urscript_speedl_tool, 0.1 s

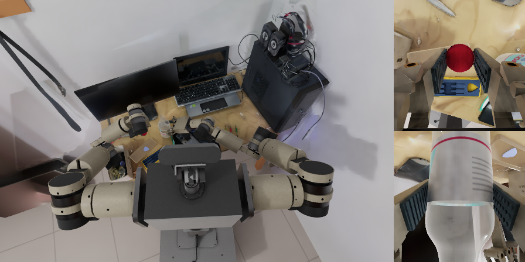R -200 1120 652, -79 56 25, -29 0 -96, 56. L -310 1083 600, -12 98 18, 76 -3 64, 30. Camera 1236, -1 87 49, 100 2 0

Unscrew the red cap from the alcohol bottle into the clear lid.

speedl(in_tool([0.000, 0.000, 0.000, 0.00, 0.00, 0.00]), a=5) # right
rq_move(101) # right
speedl(in_tool([-0.098, -0.241, 0.212, 0.20, -0.16, -0.46]), a=5) # left
rq_move(255) # left
